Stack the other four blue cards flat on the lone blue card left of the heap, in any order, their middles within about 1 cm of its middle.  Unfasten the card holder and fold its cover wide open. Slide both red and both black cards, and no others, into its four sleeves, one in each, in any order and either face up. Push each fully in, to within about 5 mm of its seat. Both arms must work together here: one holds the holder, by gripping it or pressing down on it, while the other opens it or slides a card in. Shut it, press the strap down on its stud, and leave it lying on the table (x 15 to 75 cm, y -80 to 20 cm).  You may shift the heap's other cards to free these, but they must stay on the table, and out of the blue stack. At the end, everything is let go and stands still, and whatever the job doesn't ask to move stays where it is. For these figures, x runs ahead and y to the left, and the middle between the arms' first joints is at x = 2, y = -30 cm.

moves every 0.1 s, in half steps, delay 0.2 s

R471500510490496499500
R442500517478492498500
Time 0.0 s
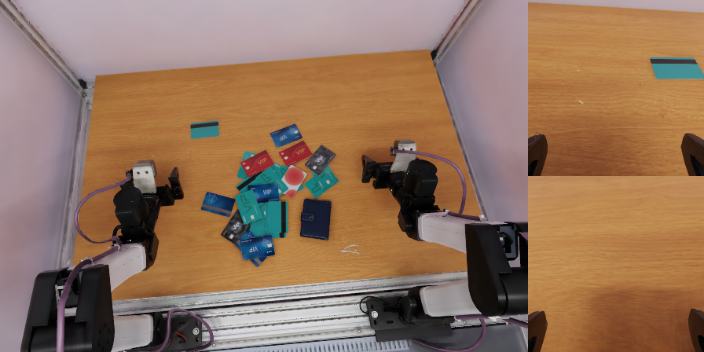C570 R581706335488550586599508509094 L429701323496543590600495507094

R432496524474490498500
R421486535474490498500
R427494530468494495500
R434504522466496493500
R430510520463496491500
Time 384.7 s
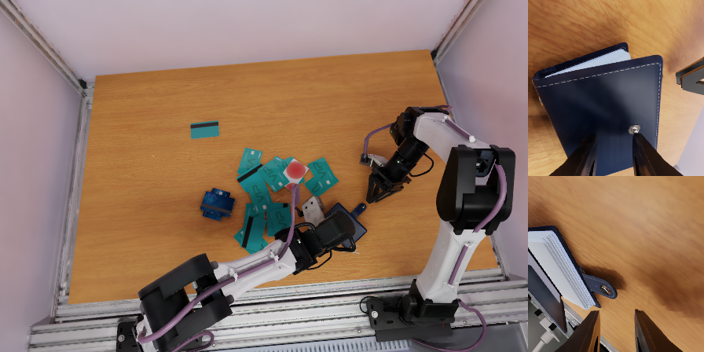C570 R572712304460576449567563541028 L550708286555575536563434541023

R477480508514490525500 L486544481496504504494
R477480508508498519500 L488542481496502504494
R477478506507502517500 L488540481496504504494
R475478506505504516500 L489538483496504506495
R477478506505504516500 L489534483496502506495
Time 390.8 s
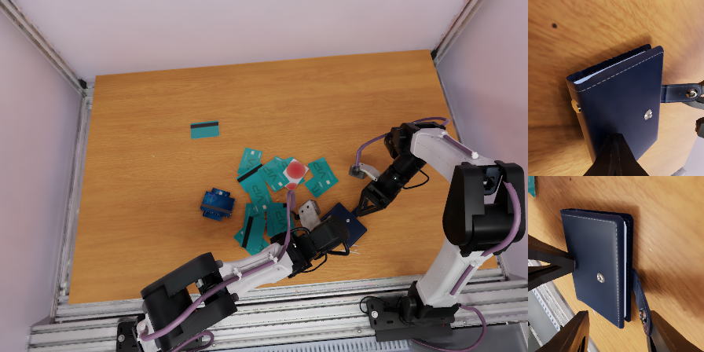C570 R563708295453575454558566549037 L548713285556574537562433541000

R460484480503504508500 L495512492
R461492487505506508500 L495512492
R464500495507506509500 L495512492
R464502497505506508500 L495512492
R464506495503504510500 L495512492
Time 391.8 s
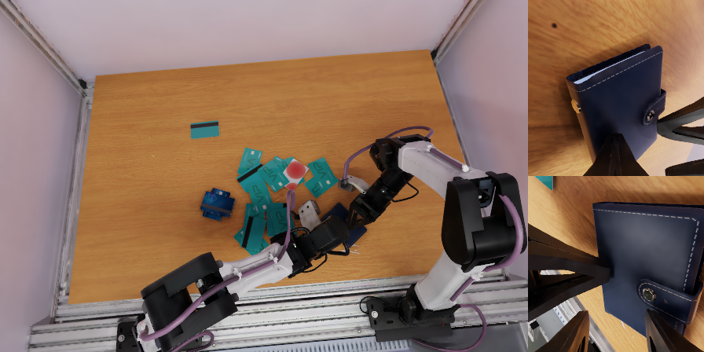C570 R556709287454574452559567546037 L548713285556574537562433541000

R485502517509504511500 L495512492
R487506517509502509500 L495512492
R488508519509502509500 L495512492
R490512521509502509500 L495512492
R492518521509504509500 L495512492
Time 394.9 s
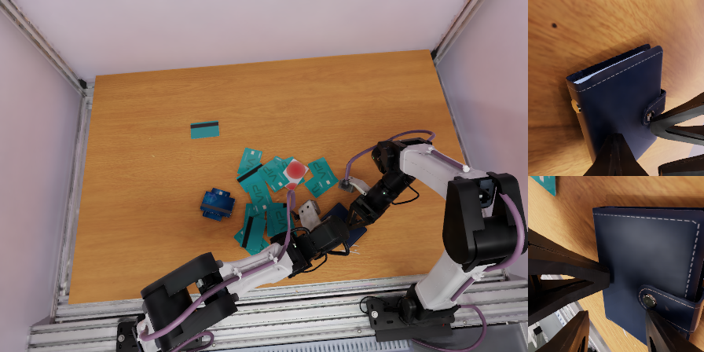C570 R555709287450573453558569545037 L548713285556574537562433541000

R486476519510500503500 L495512492
R488476519508500503500 L495512492
R490476517508500503500 L495512492
R490476517508502503500 L495512492
R491478515508502503500 L495512492
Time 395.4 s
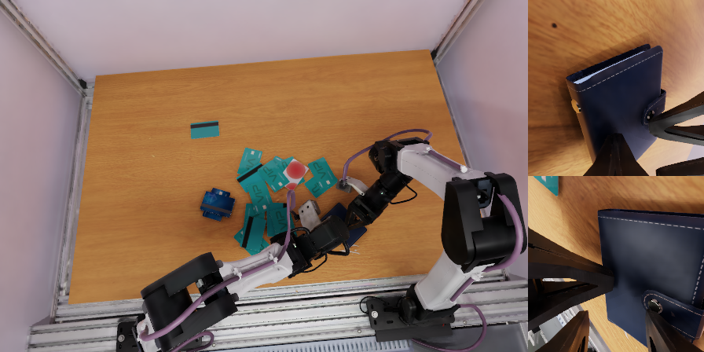C570 R555709287450573453557568546037 L548713285556574537562433541000

R491478515506502503500 L495512492
R491478513506500503500 L495512492
R491480509 L495512492
R494484499 L495512492
R498492496 L495512492
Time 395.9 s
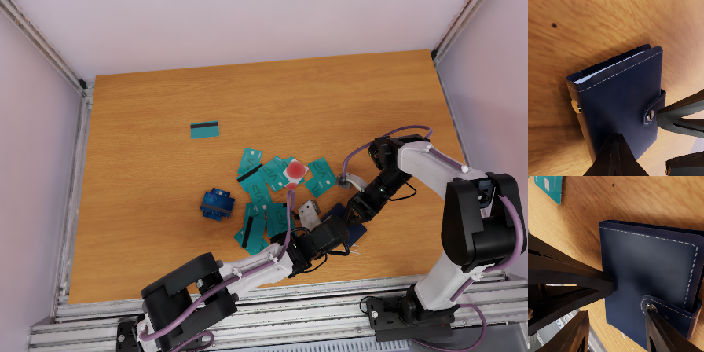C570 R554707290450575456556567549037 L548713285556574537562433541000

R500496496 L495512492
L495512492
L495512492
L495512492
L495512492
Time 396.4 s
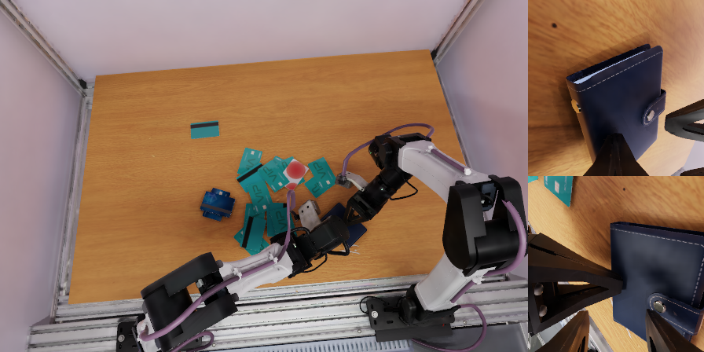C570 R553706289450574456556567548037 L548713285556574537562433541000

L495512492
L495512492
L495512492
R500498502 L498504496
R502492502 L500494500
R502482502 L500484500
R504472500 L498472498
R510460505 L491458493
R515450509 L485442487
R527444518 L474430478
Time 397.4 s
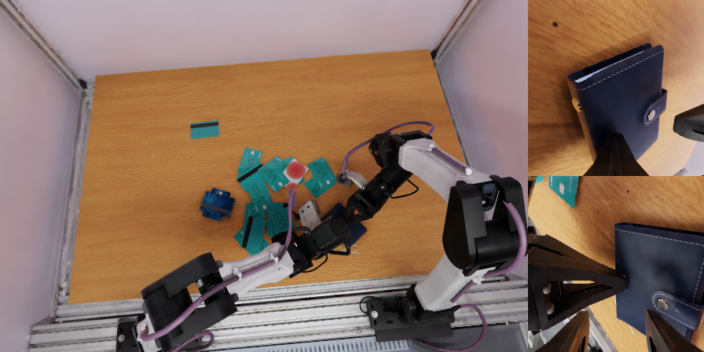C570 R553703290450574455556568548037 L548713285555576536563435541000

R538446521 L466418475
R537460515 L473412490507496491500
R534476505500494498500 L499394516514494479500
R526490496496492496500 L517386534519492471500
R526498496496492496500 L521394534519490469500
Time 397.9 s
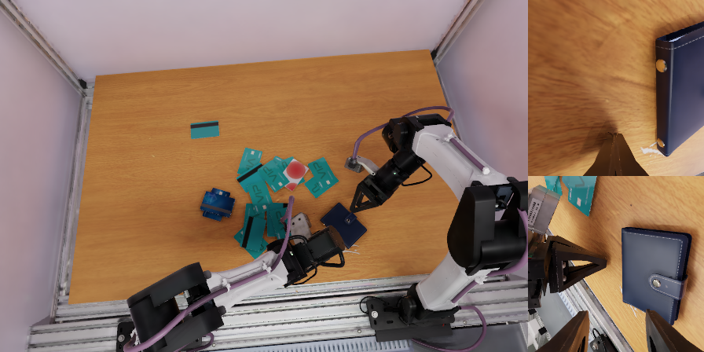C570 R557694295447574458557568547037 L538716274545585526574448543000

R526498502499492494500 L519398532519490471500
R526502504499492494500 L521398532519490471500
R522508500497492494500 L527396538519490469500
R518514496497492494500 L530398543519490469500
R517518493496492496500 L532402545519490469500
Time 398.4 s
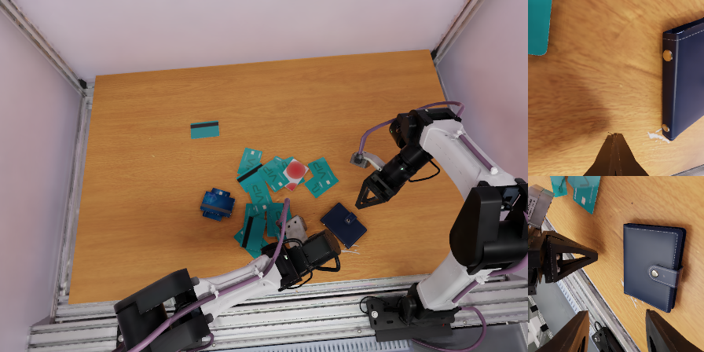C570 R559690297447574459556567548037 L536713272545586525574449543000

R514518495496492496500 L532404545519490469500
R514518495496492496500 L534404547519490469500
R514518495497494494500 L534404547519490469500
R512516495496494496500 L532408545519490469500
R510510497 L531422539516492473500
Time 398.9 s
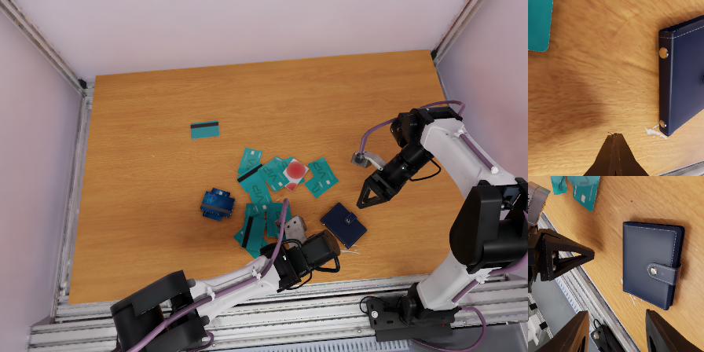C570 R560691296448574457556568548037 L536711272546585526573447543000

R506506497 L525446534514492481500
R502502498 L516472525509494491500
L511490515504498496500
L504500504
L500508500
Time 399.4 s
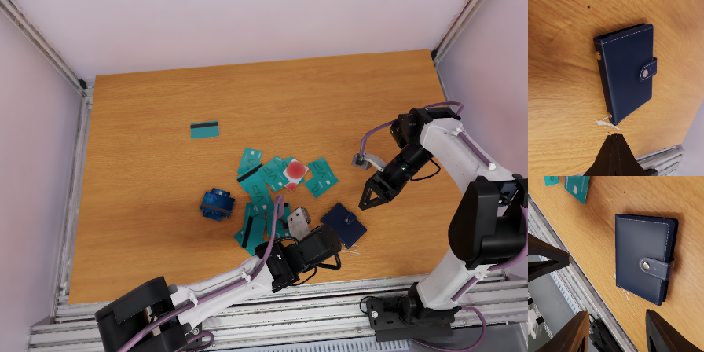C570 R561693296450574456556567549037 L540700277555576534564435541000

L498510498
L498510496
L498510496
L498510496
L498510496
L498508498
L498508498
L498508498
L498506498
hold
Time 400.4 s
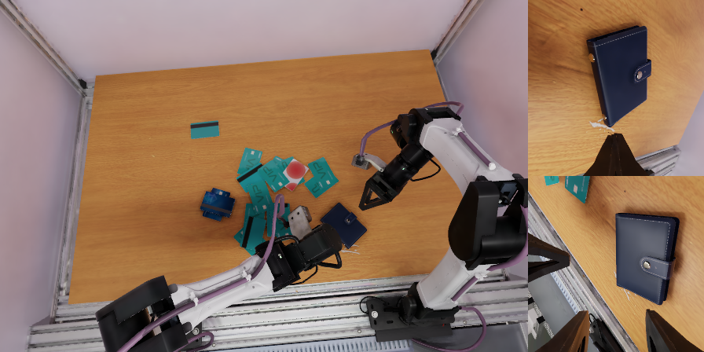C570 R561693296450574456556567549037 L540701277555576534564435541000

hold
hold
R500494500500502500511 L498494498500500500520
R498488500500502500511 L498488498500500500520
R500482500500502500518 L498482498500500500535
R498476500500500500511 L500476498500500500521
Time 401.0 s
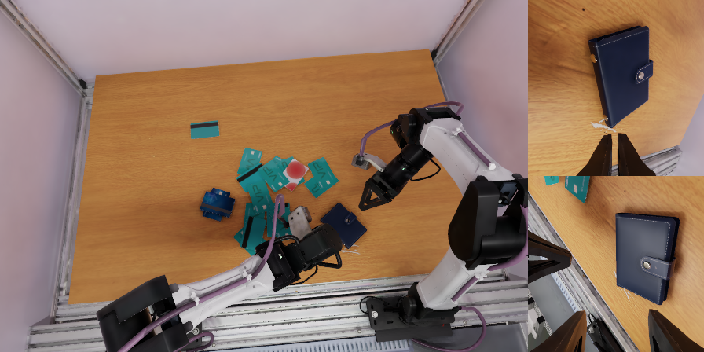C570 R561693296450574455556567549048 L540701277554577534565436541020

R500472502502502500518 L502468498500500498533
R498470502502500500511 L500464498500500498521
R500470500502502500517 L500462498502500498533
R498468500502502500511 L498460498502500498521
R500474500502502500507 L500462498502500496513
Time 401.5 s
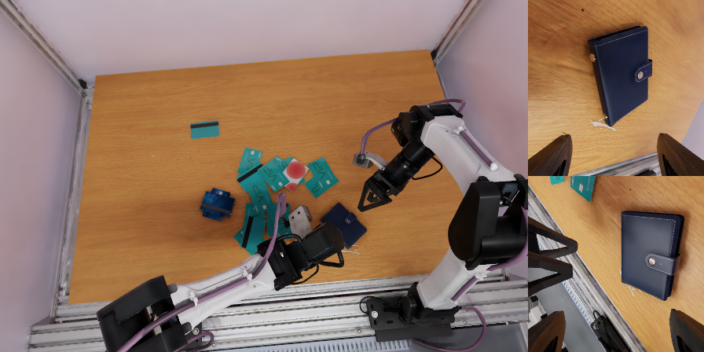C570 R561690296450574455556568548071 L540700277553578533566437542064

R498478498 L498464498
R498480496 L498466498503500494500
R499482492 L500468498503500494500
R501482494 L500466498503500494500
R501482494 L502468498503500494500
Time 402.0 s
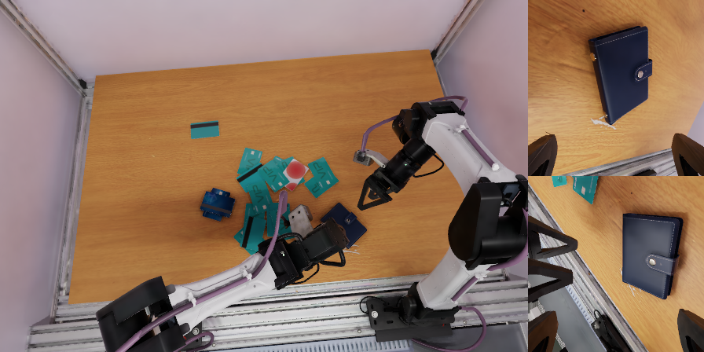C570 R561689297450574455556567549079 L540699277552579533566438542080

R499482494 L502470498503500492500
R499484492 L504478500503500494500
R499484492 L502492500
R501486492
R501490492 L500506500
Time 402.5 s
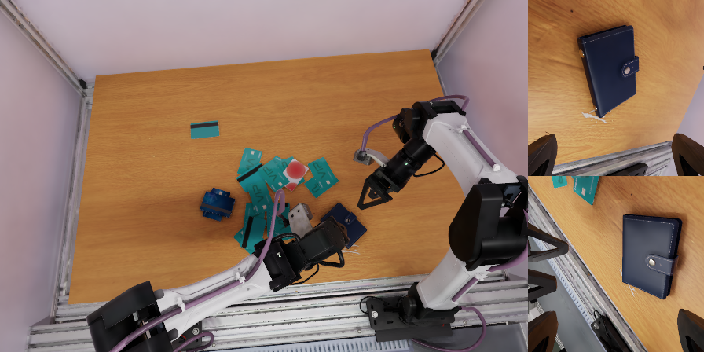C570 R561688297450575456556567549079 L540694277555577534564436541080

R499494490 L500506500
R499496490 L500506500
R499496490 L500506500
R501496490 L500506500
R499496490 L500506500
R499496490 L500506500
R499496490 L500506500
R501496490 L500506500
R501496490 L500506500
R501496490 L500506500
R501496490 L500506500
R501496490 L498508500
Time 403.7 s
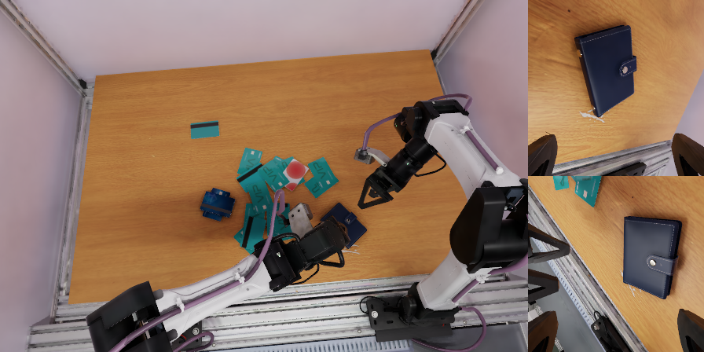C570 R561687297449575458556566550079 L540694277555576534564435541080

R501496490 L498506500
R501496490 L498506500
R501496490 L498506500
R501496490 L498506498
R501496490 L500504498
R501496490
R501496490
R501496490
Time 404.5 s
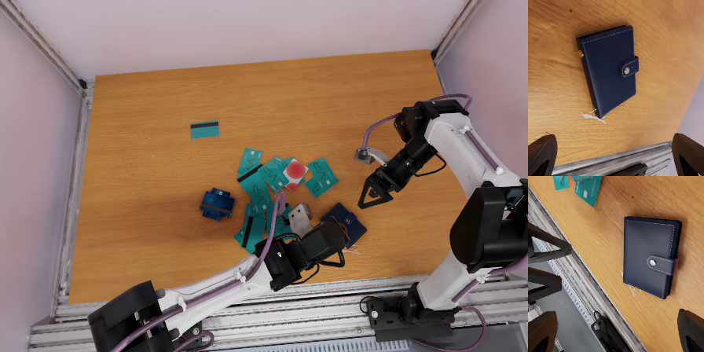C570 R561687297449575458556566550079 L540695277555577534564436541080

done
